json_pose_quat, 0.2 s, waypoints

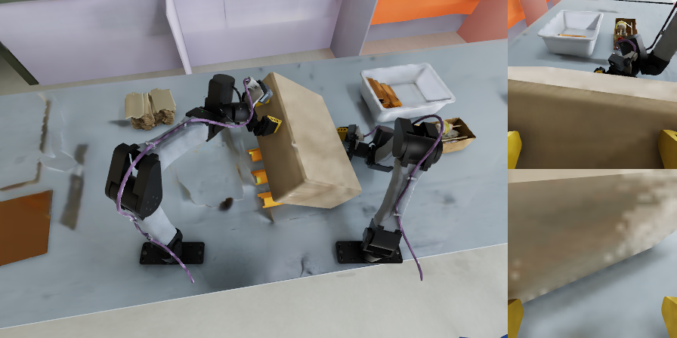R 407 -247 40, 37 93 -7, 93 -37 -2, 93. L 369 -7 262, 32 -89 -32, -94 -34 2, 90. Camera -189 40 879, 50 1 -87, 0 -100 -1
{"right": {"position": [0.407, -0.247, 0.040], "rotation": [0.389, -0.610, -0.405, -0.559], "gripper": 0.093}, "left": {"position": [0.369, -0.007, 0.262], "rotation": [0.342, 0.668, -0.461, 0.472], "gripper": 0.090}}

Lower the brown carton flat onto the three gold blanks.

{"right": {"position": [0.392, -0.225, 0.050], "rotation": [0.430, -0.584, -0.419, -0.547]}, "left": {"position": [0.363, -0.004, 0.219], "rotation": [0.352, 0.670, -0.468, 0.457]}}
